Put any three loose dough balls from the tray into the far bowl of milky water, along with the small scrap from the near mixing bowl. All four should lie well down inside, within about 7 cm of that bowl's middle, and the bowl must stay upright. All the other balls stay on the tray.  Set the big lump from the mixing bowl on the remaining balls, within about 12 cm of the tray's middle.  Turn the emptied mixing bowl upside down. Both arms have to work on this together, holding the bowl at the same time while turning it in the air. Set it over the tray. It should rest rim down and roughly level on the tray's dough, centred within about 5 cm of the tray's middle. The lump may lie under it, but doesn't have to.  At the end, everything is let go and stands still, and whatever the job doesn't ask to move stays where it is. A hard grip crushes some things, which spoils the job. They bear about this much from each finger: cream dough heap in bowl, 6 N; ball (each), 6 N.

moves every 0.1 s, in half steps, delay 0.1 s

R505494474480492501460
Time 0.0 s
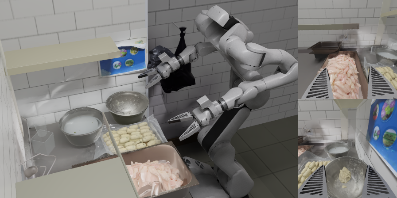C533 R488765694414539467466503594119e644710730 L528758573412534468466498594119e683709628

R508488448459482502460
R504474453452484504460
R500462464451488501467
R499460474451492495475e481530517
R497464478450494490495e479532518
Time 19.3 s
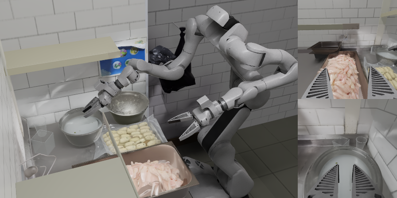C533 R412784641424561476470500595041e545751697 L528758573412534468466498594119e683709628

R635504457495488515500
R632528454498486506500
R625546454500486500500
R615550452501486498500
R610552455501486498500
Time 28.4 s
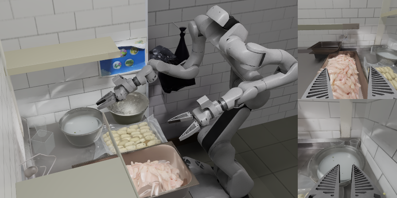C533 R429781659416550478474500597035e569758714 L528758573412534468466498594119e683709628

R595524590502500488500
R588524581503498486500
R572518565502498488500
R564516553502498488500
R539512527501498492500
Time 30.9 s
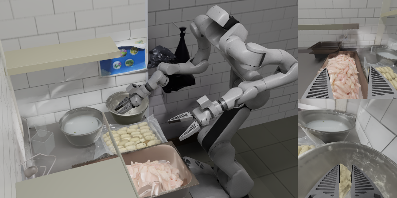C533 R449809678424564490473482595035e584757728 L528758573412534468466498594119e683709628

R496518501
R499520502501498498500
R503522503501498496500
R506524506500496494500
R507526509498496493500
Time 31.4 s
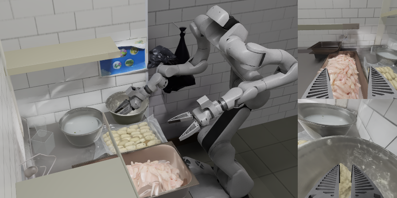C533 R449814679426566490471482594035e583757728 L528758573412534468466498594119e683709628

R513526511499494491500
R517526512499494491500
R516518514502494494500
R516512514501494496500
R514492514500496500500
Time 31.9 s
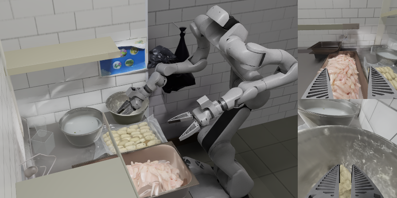C533 R452819682430570487466484593035e582757732 L528758573412534468466498594119e683709628

R512474513501498504500
R528474504490504498536
R542482502479510492536
R549492499477512487540e541492493
R548498496479510486528
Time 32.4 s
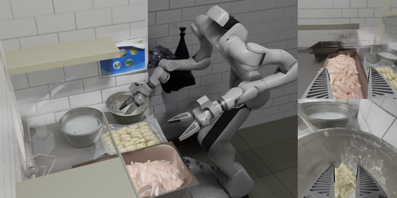C533 R458814684432571482469494595073e588755734 L528758573412534468466498594119e683709628

R525500501490506492516
R511502498
hold
hold
hold
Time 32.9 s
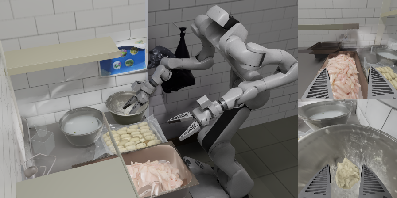C533 R463814683434573480472502596094e591755732 L528758573412534468466498594119e683709628

R501512504502502494500
R503522510505506487500
R493526508505506485500
R488526498505504485500
R486524497504502489500
R485518495500500494500e461506503
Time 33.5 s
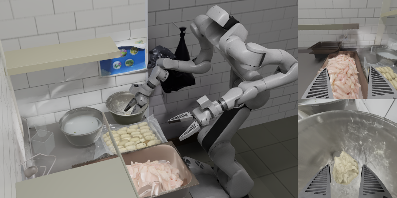C533 R464821685443581486475500597094e585757725 L528758573412534468466498594119e683709628

R487516500499500496500e468504518
R485512505503502497500
R487506500503502499495
R492504493500500500495e487500519
R496502492499498502494e489498530
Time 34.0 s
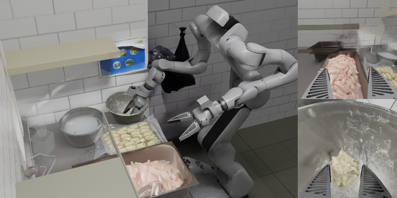C533 R463825685447583487476500597091e580758725 L528758573412534468466498594119e683709628

R491500501
R496502499500500500493
R501502496498500499494
hold
hold
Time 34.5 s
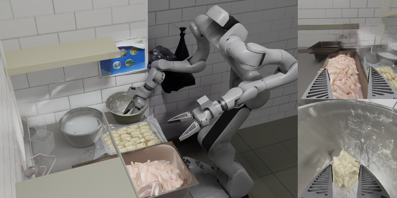C533 R463826685446583486476500597080e579758728 L528758573412534468466498594119e683709628

hold
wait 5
R500500500500500500506
R500500500500500500506
hold
hold
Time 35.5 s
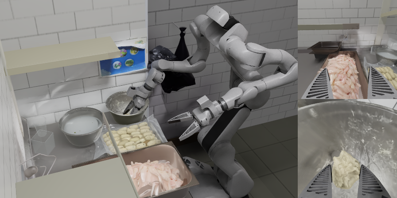C533 R462826685446583486476501597085e579758728 L528758573412534468466498594119e683709628

hold
hold
R500500500500500500495
R500500500500500500495
R500500500500500500495
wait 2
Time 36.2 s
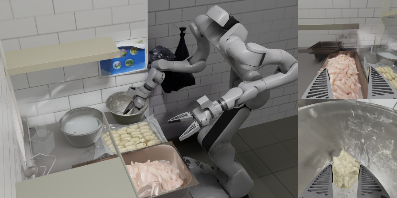C533 R462826685446583486476501597080e579758728 L528758573412534468466498594119e683709628

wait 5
R500500500500500500505
R500500500500500500505
hold
hold
hold
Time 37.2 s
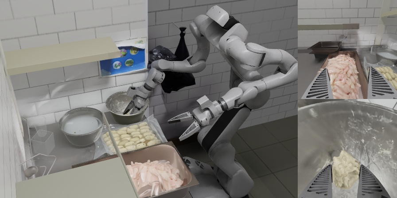C533 R462826685446583486476501597083e579758728 L528758573412534468466498594119e683709628

hold
R500500500500500500495
R500500500500500500495
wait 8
R500500500500500500505
R500500500500500500505
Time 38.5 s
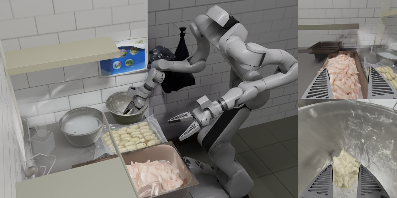C533 R462826685446583486476501597079e579758728 L528758573412534468466498594119e683709628

hold
hold
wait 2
R500500500500500500495
R500500500500500500495
hold
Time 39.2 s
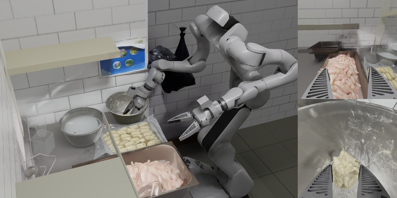C533 R462826685446583486476501597079e579758728 L528758573412534468466498594119e683709628

hold
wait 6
R500500500500500500505
R500500500500500500505
hold
hold
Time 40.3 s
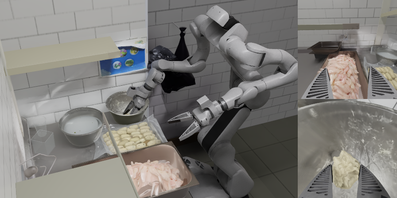C533 R462826685446583486476501597081e579758728 L528758573412534468466498594119e683709628

hold
hold
R500500500500500500495
R500500500500500500495
hold
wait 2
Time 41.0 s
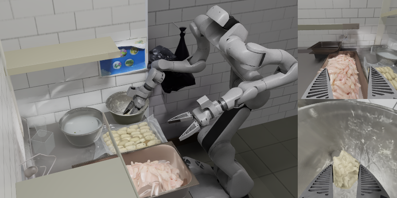C533 R462826685446583486476501597077e579758728 L528758573412534468466498594119e683709628

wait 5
R500500500500500500505
R500500500500500500505
hold
hold
hold
hold
R500500500500500500495
R500500500500500500495
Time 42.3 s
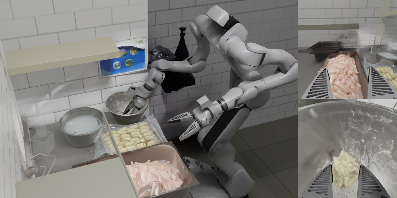C533 R462826685446583486476501597080e579758728 L528758573412534468466498594119e683709628

hold
hold
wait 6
R500500500500500500505
R500500500500500500505
hold
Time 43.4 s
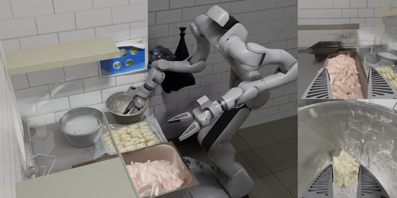C533 R462826685446583486476501597079e579758728 L528758573412534468466498594119e683709628

hold
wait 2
R500500500500500500495
R500500500500500500495
hold
hold
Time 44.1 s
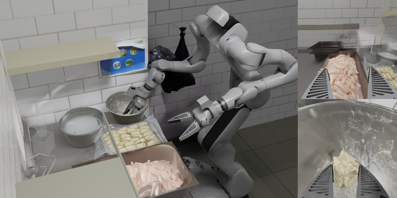C533 R462826685446583486476501597076e579758728 L528758573412534468466498594119e683709628

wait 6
R500500500500500500504
hold
hold
hold
hold
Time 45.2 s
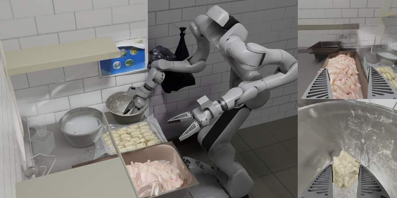C533 R462826685446583486476501597079e579758728 L528758573412534468466498594119e683709628

hold
R500500500500500500495
R499500502500500500495
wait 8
R500502500500500500513
R501502498500500500513
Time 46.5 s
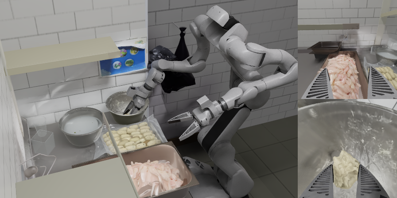C533 R462826685446583486476501597077e579758729 L528758573412534468466498594119e683709628

R500500500502500501508
hold
hold
hold
hold
